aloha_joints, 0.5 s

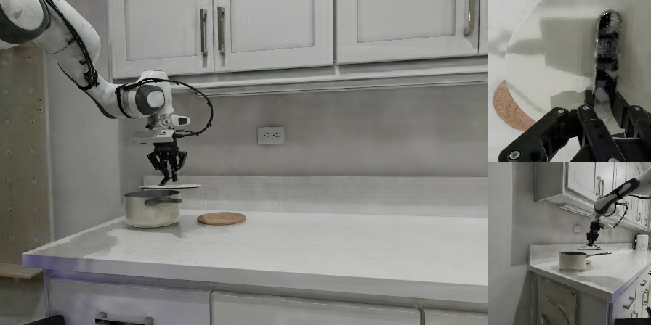R joints 18 2 13 -115 1 131 -11, 535 322 178, 20 14 -97, -64 77 -2, 22. Camera 108 -673 276, 59 80 -5, 80 -59 -1
[0.316, 0.043, 0.222, -1.999, 0.012, 2.290, -0.189, 0.25]

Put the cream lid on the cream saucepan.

[0.329, 0.014, 0.238, -2.025, 0.055, 2.291, -0.230, 0.00]
